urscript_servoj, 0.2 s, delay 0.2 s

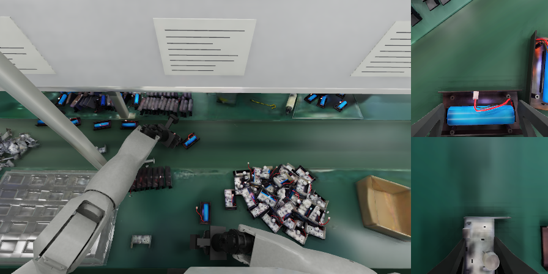R joints -5 -36 71 105 7 -39 25, 193 53 22, 1 49 -87, 100 -1 0, 28. L joints 22 25 -35 -57 11 29 27, 660 215 4, 43 -33 -84, -61 -79 0, 76. Torso joints -240. Base. Head 0 60. Camera 163 62 878, 49 -1 -87, 0 -100 1
servoj([-0.0831, -0.6368, 1.2365, 1.8334, 0.1236, -0.6757, 0.4402]) # right
rq_move(174) # right
servoj([0.3881, 0.4336, -0.6056, -0.9880, 0.1901, 0.5119, 0.4663]) # left
rq_move(39) # left
set_torso([-0.240])
set_base([0.000, 0.000, 0.0000])
set_head([0.0000, 1.0525])

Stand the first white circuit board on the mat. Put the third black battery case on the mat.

rq_move(255) # right
servoj([0.3890, 0.4330, -0.6068, -0.9871, 0.1857, 0.5120, 0.4612]) # left
rq_move(191) # left
set_base([0.000, 0.000, 0.0001])
